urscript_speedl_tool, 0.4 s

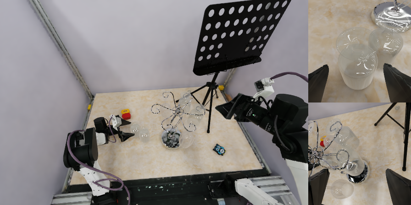R 296 444 334, -34 32 88, 89 41 19, 86. L -164 763 412, 94 7 33, 33 -2 -94, 86. Camera 845, -1 77 64, 100 2 0

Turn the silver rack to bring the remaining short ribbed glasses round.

speedl(in_tool([0.000, 0.000, 0.000, 0.00, 0.00, 0.00]), a=5) # right
rq_move(2) # right
speedl(in_tool([0.197, 0.033, 0.015, 0.08, -0.13, -0.03]), a=5) # left
rq_move(18) # left
